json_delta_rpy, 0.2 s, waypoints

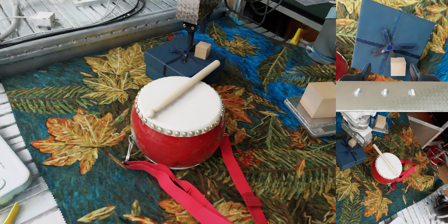R 424 -145 132, 0 1 -100, -89 -46 0, 67. Camera 850 320 445, -45 -59 -67, -82 56 6

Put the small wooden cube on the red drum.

{"arm": {"position": {"x": -10.9, "y": 6.0, "z": -4.6}, "grip": 0.53}}
